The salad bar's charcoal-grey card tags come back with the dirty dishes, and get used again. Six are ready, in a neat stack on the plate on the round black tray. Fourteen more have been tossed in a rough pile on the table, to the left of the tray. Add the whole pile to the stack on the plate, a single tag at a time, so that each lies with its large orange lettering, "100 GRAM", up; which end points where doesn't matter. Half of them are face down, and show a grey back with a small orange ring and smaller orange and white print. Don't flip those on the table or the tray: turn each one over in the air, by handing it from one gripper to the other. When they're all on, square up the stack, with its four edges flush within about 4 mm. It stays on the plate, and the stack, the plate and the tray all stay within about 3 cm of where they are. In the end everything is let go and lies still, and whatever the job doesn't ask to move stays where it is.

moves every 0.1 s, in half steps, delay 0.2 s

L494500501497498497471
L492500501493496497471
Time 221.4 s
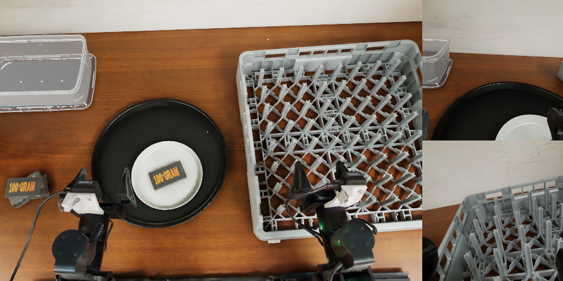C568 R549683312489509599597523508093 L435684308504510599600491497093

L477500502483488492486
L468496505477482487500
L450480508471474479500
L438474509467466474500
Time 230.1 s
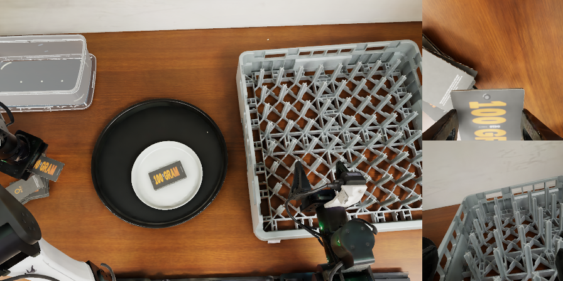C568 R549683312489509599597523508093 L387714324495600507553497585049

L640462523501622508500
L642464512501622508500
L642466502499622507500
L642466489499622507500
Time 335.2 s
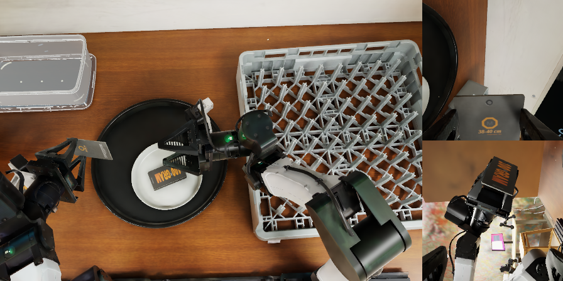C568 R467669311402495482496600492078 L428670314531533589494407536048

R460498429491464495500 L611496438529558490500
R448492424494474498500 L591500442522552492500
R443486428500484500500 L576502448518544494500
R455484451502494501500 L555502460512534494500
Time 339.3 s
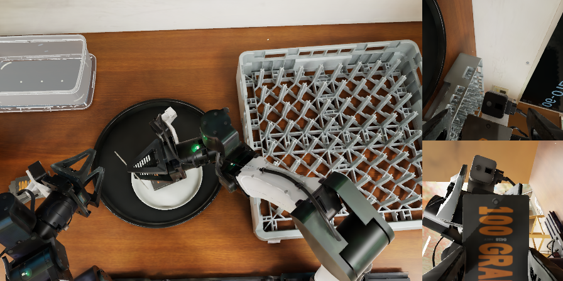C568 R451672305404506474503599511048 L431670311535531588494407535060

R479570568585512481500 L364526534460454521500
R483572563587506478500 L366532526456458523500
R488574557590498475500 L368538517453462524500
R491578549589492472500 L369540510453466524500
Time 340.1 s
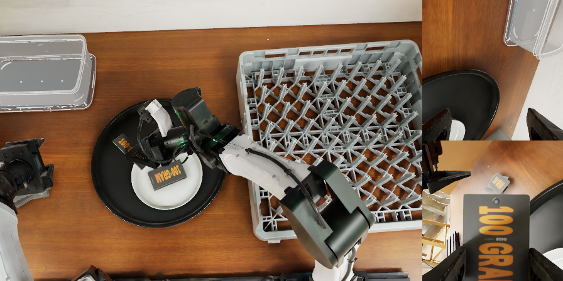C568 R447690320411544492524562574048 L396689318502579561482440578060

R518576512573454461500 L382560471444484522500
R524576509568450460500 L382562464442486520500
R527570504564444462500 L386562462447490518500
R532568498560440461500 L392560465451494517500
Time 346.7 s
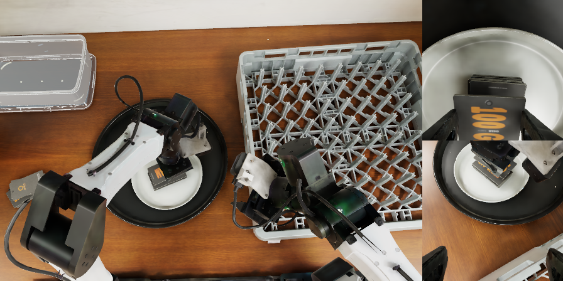C568 R507683298439574528542501591078 L468718320501600502546501411049

L498514493497506503500
L499508494499506502500
L501506496499506502500
L501506496500506500500
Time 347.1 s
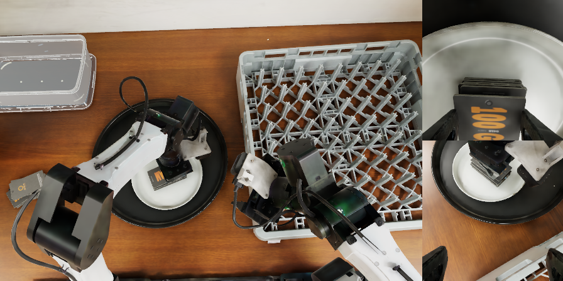C568 R508683298439574528542500591078 L468720319500600500546500411049

L500504497500506500500
L500502497502506501500
hold
hold
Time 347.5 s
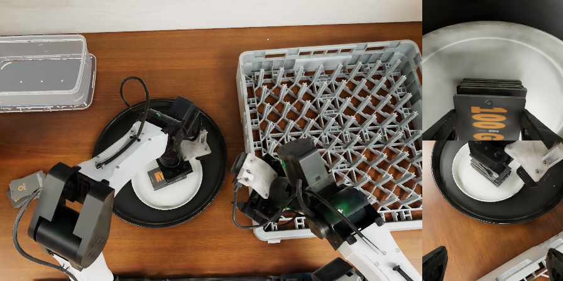C568 R508683298439574528542500591078 L468721319500600499545499411049

hold
hold
hold
hold
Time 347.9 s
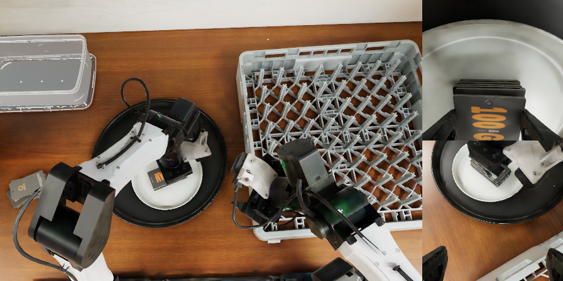C568 R508683298439574528542500591078 L468722318499600499543499410049

hold
L502496501501500498512
L500496500501500498512
L500486500503500497507
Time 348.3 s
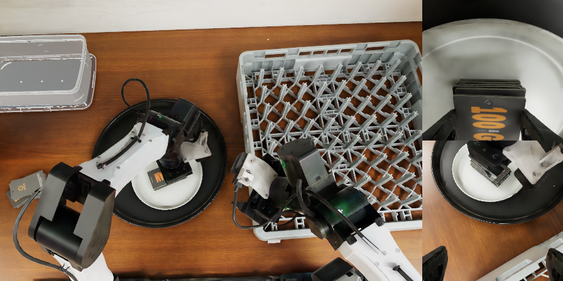C568 R508683298439574528542500591078 L468722318499600499543500410054

L502476501507500495500
L497450507515494491500
L491428511522488489500
L456430529520454488500
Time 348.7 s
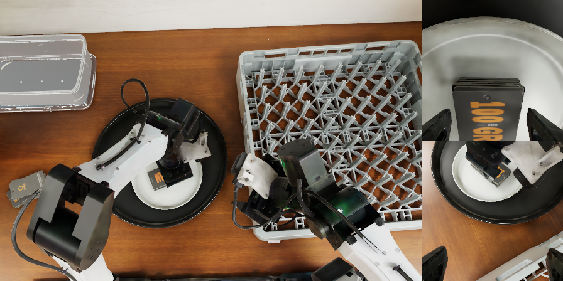C568 R508683298439574528542500591078 L468720318500600501543501410060

L425446542516422487500
L390470550506394487500
L381480548504382485500
L378482543503374484500
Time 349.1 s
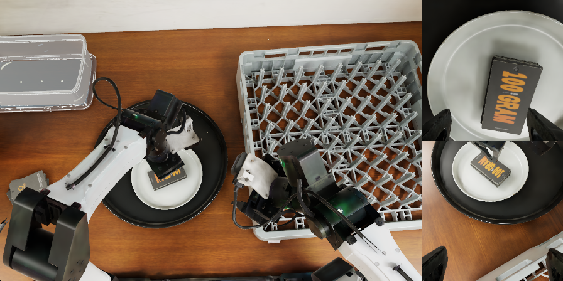C568 R508683298439574528542500591078 L458711324503599512567507426060

L376480539505372484500
L373478536508370483500
L371478532508370483500
L369478528510370485500
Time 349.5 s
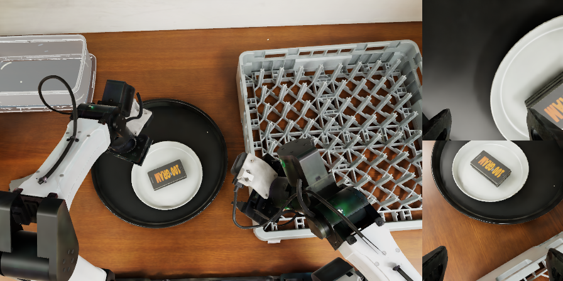C568 R508683298439574528542500591078 L437711328500599512598503480060

L367480524510370485500
L363486513510370485500
L361492503508370483500
L361498491508370483500
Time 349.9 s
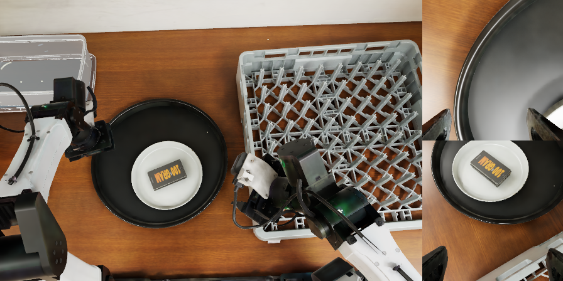C568 R508683298439574528542500591078 L415709329496599515590497544060

L363500485508370483500
L362502473510370485500
L360504467510368485500
L364508455508374486500
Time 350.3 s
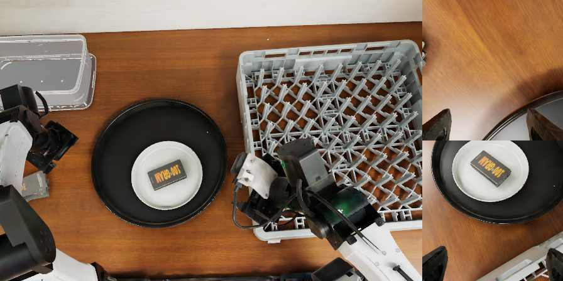C568 R508683298439574528542500591078 L393710324492599513543492590060

L369510448508378486500
L389516446507396488500
L401518448505410491500
L431528462500436490500
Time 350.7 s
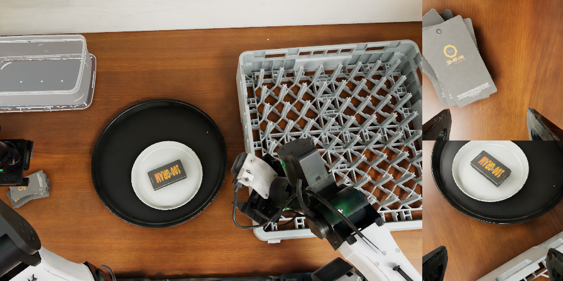C568 R508683298439574528542500591078 L372713313491599509483490598060

L450538473496458489500
L472542487494476488500
L482540493495484491500
L493530502496492492500
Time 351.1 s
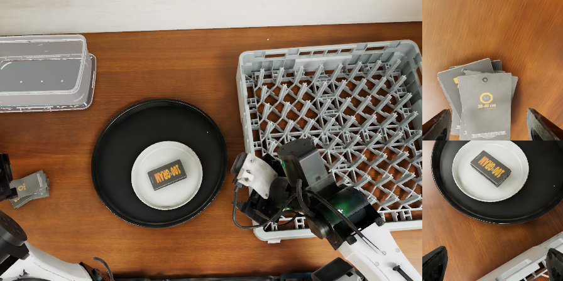C568 R508683298439574528542500591078 L365719307495600503459495591060

L498524509498498493500
L498518509
L494514508498498496500
L492508507
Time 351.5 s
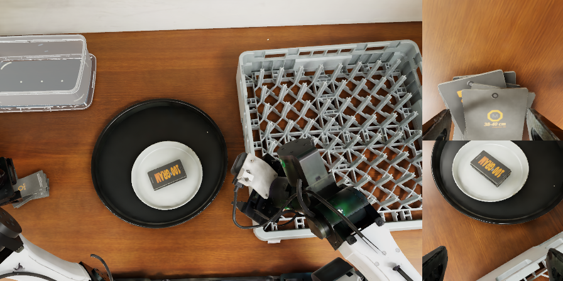C568 R508683298439574528542500591078 L366724306499600500458500591060

L492506507
L491502508
L491502508
L491502508
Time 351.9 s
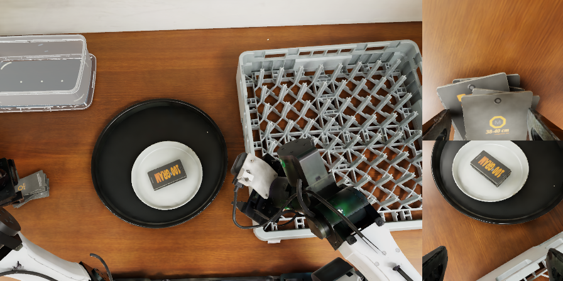C568 R508683298439574528542500591078 L366724306500600500458500591060

L491502508
L492502507
L496500502
hold
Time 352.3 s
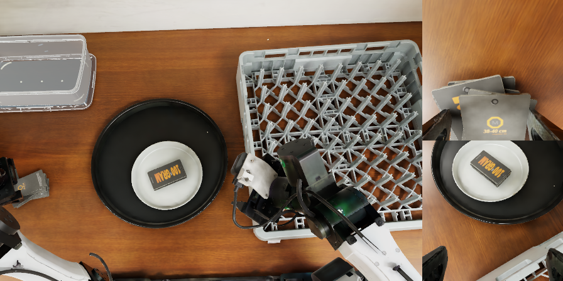C568 R508683298439574528542500591078 L365725307500600500458500591060

hold
hold
hold
hold
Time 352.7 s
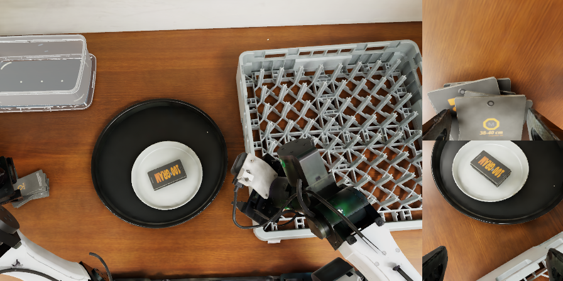C568 R508683298439574528542500591078 L365725307499600500458500591060

hold
L500500500500500500486
L500500500500500500486
L500500500500500500493
hold
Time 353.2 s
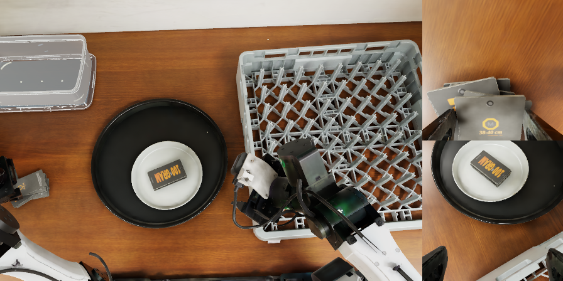C568 R508683298439574528542500591078 L365725307499600500457500590049

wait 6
R495498503497502503500 L499490502503500503500
R489494507497504507500 L499480502505500504500
R475488518491508518500 L499452502510500510500
R464486525483512525500 L499424502515500517500
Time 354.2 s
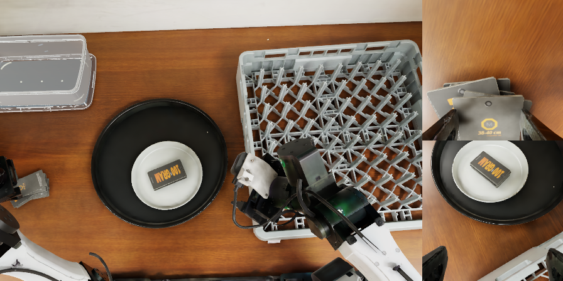C568 R507682299438573529543500590078 L365725307499600500457500590049

R450482534471518536500 L517388511531502522500
R439474541466522545500 L537374517542504521500
R433466541457522553500 L567386526551508513500
R431464537449520557500 L587402539556514507500
